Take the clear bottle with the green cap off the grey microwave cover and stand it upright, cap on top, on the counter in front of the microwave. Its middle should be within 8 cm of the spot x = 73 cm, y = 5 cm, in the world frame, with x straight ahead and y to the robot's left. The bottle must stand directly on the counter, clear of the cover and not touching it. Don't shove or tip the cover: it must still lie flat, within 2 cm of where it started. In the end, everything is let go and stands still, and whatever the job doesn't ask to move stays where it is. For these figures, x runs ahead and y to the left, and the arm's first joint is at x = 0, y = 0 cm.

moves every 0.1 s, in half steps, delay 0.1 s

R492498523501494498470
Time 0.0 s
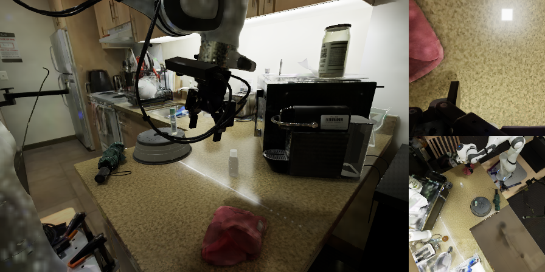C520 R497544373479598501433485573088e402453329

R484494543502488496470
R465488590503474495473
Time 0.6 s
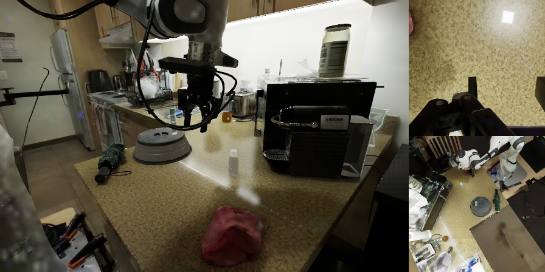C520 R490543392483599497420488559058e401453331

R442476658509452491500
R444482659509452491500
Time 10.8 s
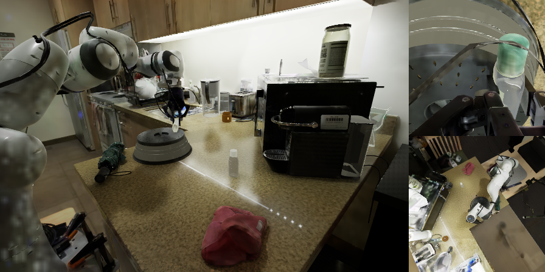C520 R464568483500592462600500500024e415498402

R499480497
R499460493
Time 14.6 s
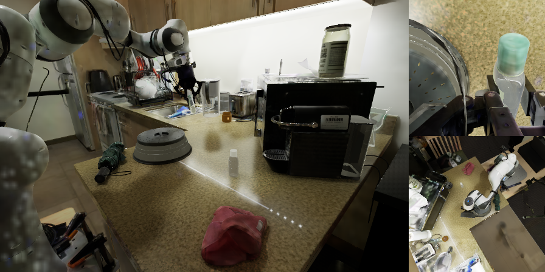C520 R484542490512599509598486513024e411474384

R537584387567498522490
R539586401564508519490
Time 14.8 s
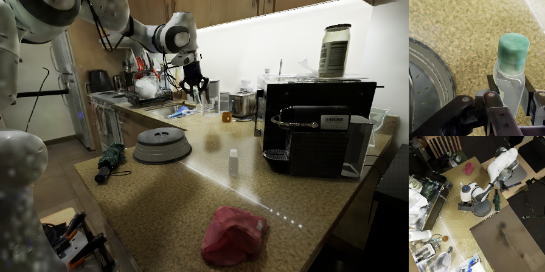C520 R490541486507595529598488514024e411467374

R544550432563516511490
R549514452563520507490
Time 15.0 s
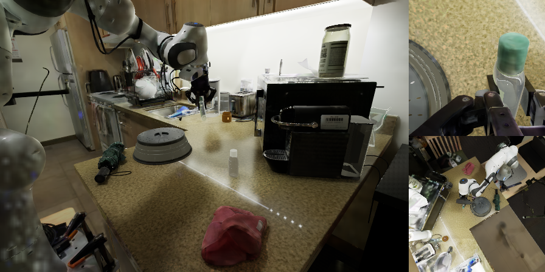C520 R496549479503590544599492509024e413464368

R556500460560524503490
R564500461556528502490
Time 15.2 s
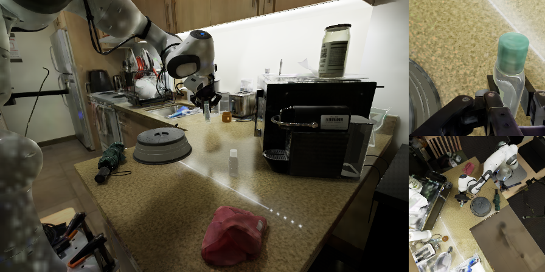C520 R501550477504581558600494502024e415463366

R567520460551532499490
R564536461547534498490
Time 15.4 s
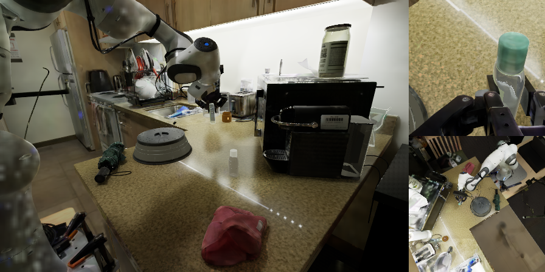C520 R507550476507571570600496494024e416463365

R553564467542536495490
R543586474537536495490
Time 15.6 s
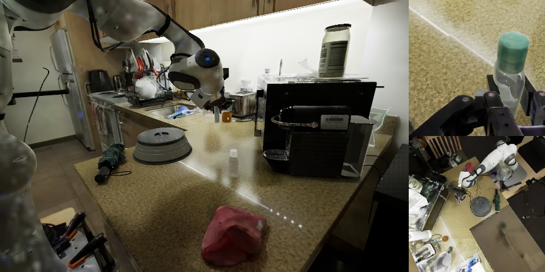C520 R513551474513560579599497485024e418463365

R525602479529532494490
R513610482525528494490
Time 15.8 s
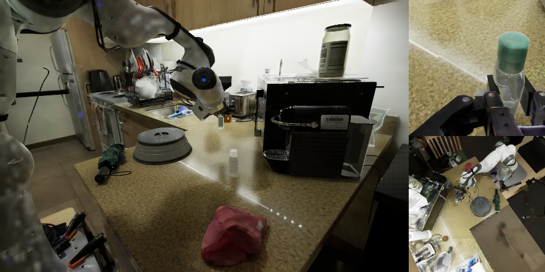C520 R517556473522550584597499476024e420465367

R502602486517522497490
R496592485512516497490
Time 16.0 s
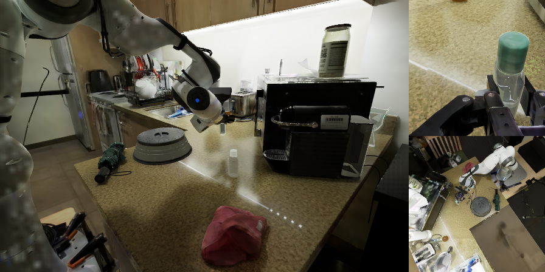C520 R518564473529543585595499469024e422467370

R494572484505510498490
R492556483
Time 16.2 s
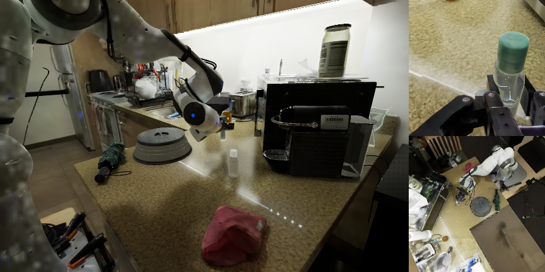C520 R519570473532540586594500465024e424470372

R492542483
R490530482
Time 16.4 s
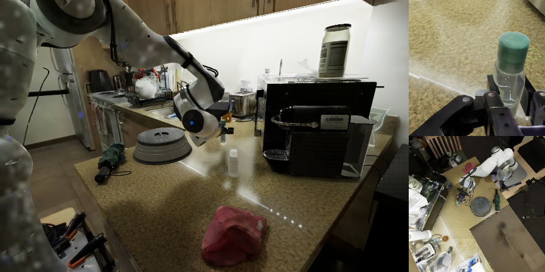C520 R519574473533539586593500464024e425471374

R490524482
R490520482
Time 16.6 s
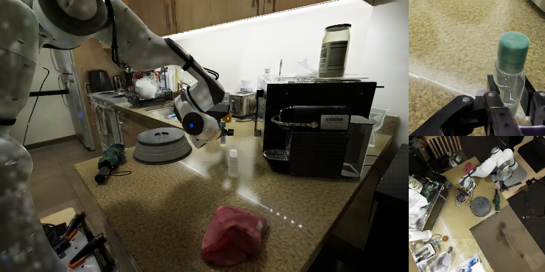C520 R519575473534538586593500464024e425472375

R490518482
R490516482
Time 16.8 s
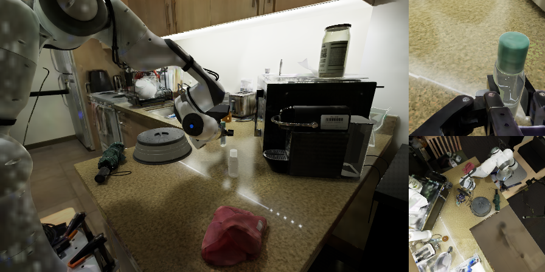C520 R519576473534538586593500464024e425472375

R490516482
R492514483
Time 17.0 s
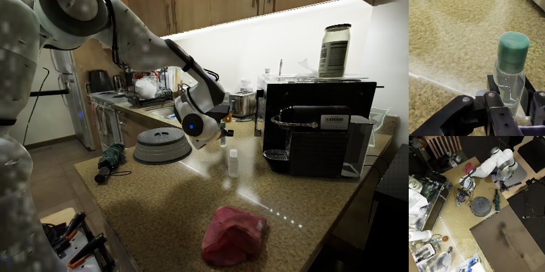C520 R519576473534538586593500464024e426472375

R493510486
R495504491
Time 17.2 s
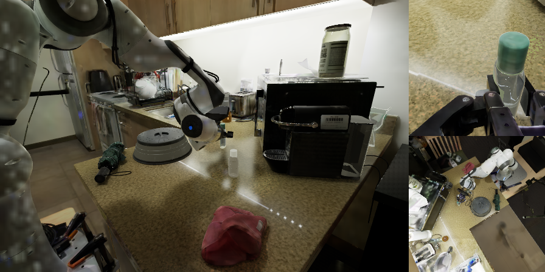C520 R518577472534539586593500463024e426472375

R494502493
R494502493
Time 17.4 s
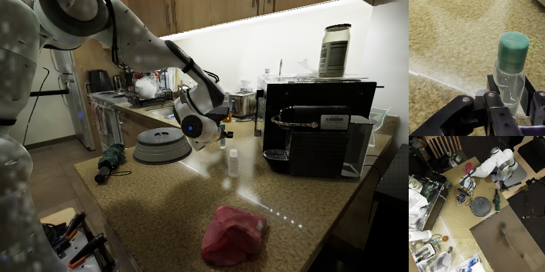C520 R518577472534539586593500463024e426472375

R496502494
R496502494
R497502497
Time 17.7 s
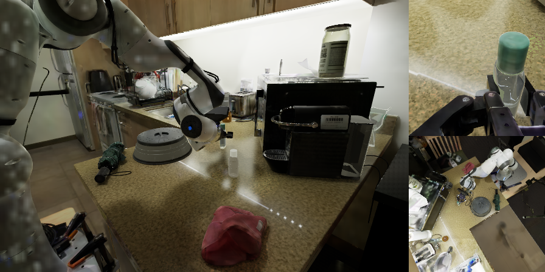C520 R518577471534539586593500463024e425472375

hold
hold
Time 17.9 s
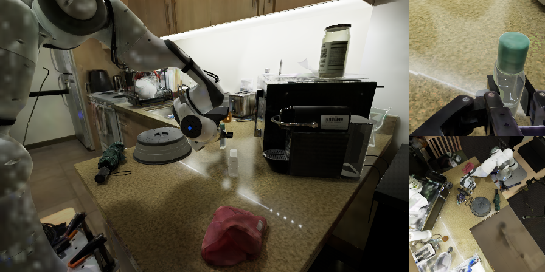C520 R518577471534539585593500463024e425472374

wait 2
R500504500
R500506500
R500506500497500501540
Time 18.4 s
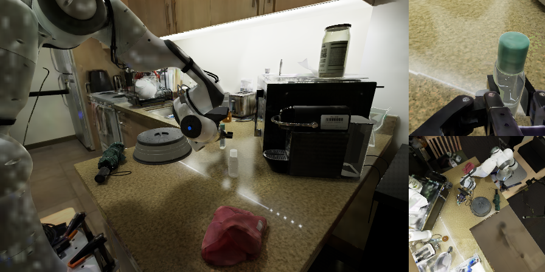C520 R518577471534539585593500463024e425472374

R500508500497500501540
R499506502498500499540
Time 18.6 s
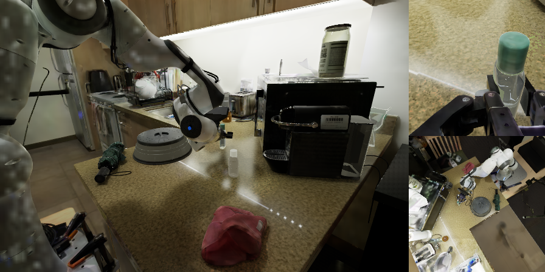C520 R518578470534540585593500463028e425472374

R499500506500498500540
R500476504503498499540
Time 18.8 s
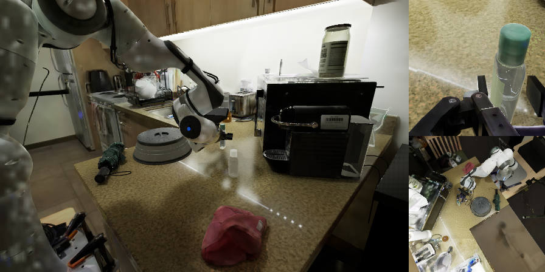C520 R517579470534540585593500463046e425472374

R501456503503498499537
R497416497503498499528
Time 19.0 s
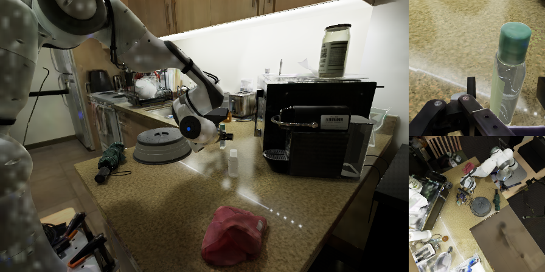C520 R517579470534540585593500463064e425471374

R494380489500498500518
R488358479501498503510
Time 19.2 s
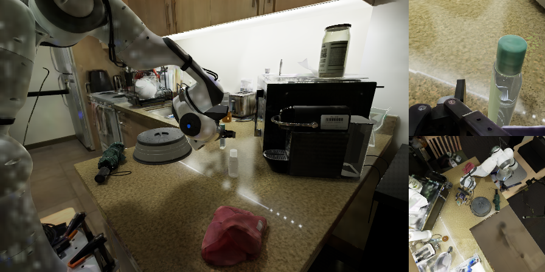C520 R518573469535540585593498463087e424469371

R480348471
R476376471
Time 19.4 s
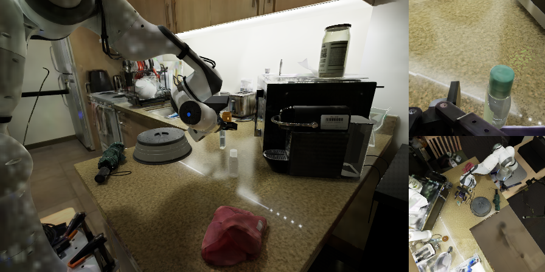C520 R518565468535540585593498463088e422466368

R475410473
R480452482
